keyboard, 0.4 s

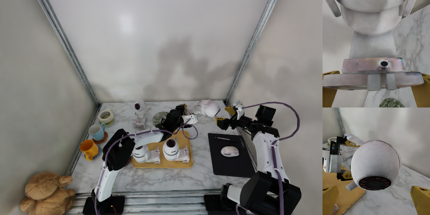R 307 536 463, -63 27 73, 75 -4 66, 93. L 152 628 553, 64 22 74, 33 79 -52, 88. Camera 841, -2 72 69, 100 2 0

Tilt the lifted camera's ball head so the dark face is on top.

R> a11 w16 q1 L> x41
